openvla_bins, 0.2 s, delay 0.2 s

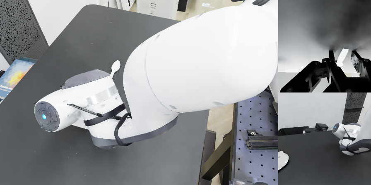R -117 -25 766, 22 -22 95, -96 -23 17, 36. Camera 620, 0 -59 -81

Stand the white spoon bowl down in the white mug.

128 128 128 128 128 128 103
